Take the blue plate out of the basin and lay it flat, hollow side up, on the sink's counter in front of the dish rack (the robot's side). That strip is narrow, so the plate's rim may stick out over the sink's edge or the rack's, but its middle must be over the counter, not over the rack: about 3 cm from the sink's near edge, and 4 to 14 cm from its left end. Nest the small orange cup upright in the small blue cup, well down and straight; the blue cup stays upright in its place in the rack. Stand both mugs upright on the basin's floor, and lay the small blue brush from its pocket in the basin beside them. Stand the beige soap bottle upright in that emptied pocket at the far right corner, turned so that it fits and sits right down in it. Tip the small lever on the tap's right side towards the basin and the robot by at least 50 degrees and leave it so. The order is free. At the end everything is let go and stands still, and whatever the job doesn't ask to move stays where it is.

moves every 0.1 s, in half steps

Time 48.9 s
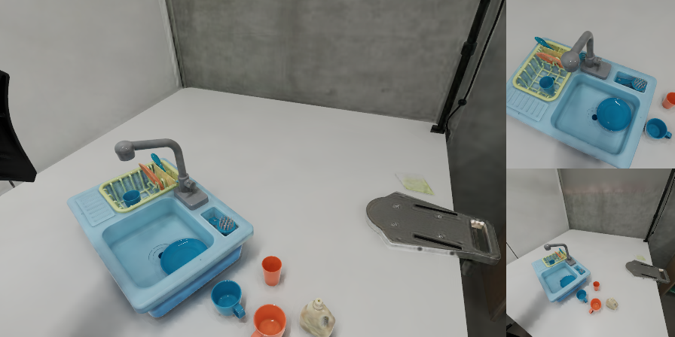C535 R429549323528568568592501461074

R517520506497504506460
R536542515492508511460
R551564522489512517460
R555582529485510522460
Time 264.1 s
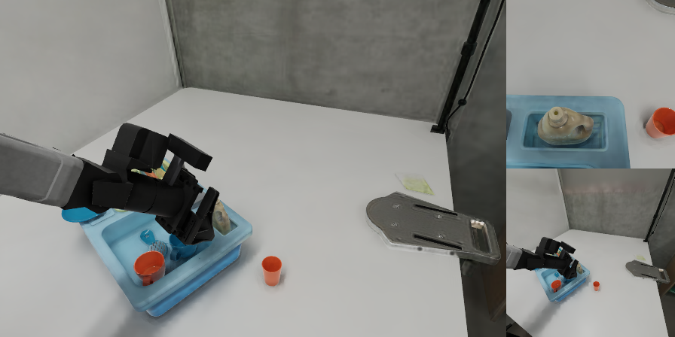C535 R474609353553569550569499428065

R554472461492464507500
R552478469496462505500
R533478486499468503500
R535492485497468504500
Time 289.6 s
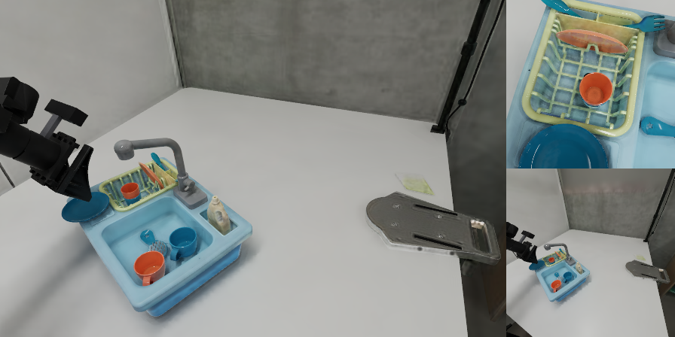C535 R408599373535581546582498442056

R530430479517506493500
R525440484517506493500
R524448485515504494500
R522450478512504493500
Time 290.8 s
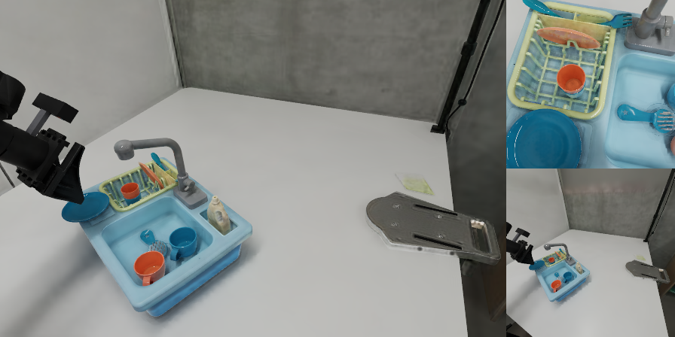C535 R411594365536581547580499440056

R517458502515502494500
R515458503515502494500
R515458503515502494500
R516460505512502493500
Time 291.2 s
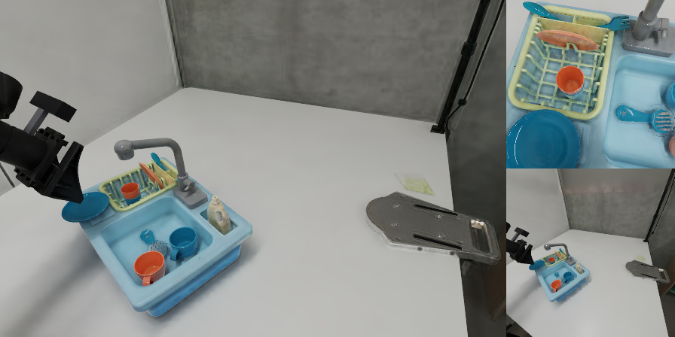C535 R411591364536579549580500440056

R514468508510502494500
R509484504506500494500
R504500500
R500508496
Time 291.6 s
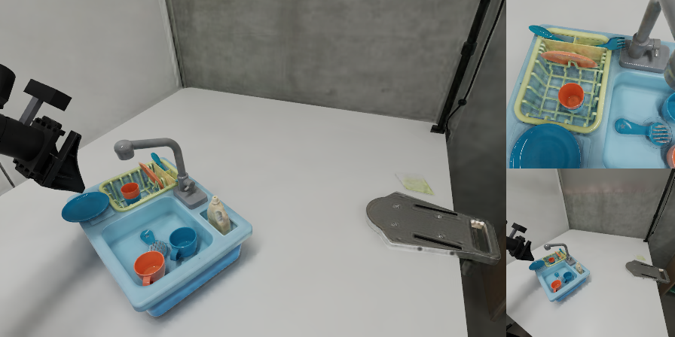C535 R413588366539576553580501440056

R499508494
R498506497
R498506497
R498506497
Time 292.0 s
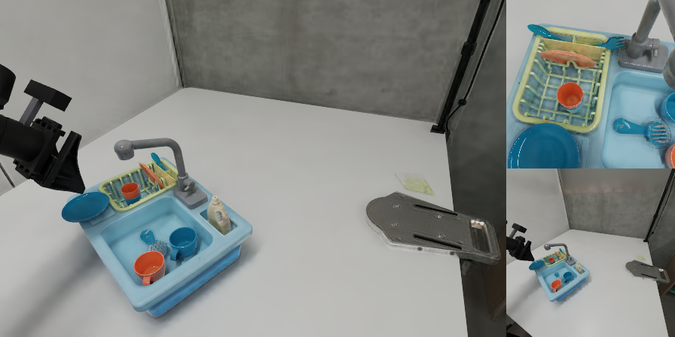C535 R413588366539576552580501440056

R496506497
R498506497
R498504497
R498504497
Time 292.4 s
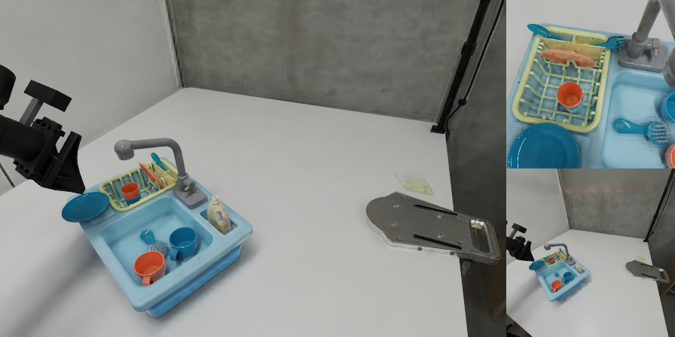C535 R413588366539576552580501440056

R499504498
R499504498
R497504499
R499504498
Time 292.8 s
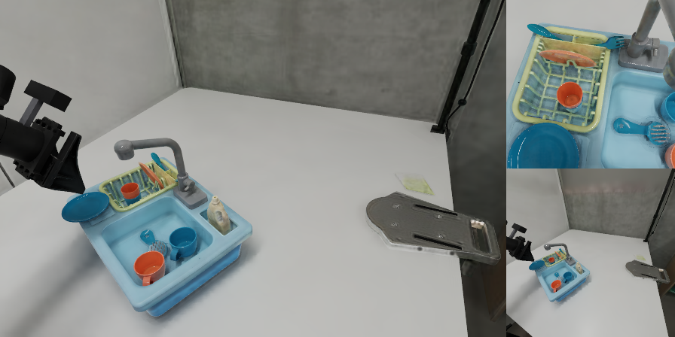C535 R413588366539576552580501440056

R497504499
R499504498
R499504498
R499504498
R499504498
R499504498
done
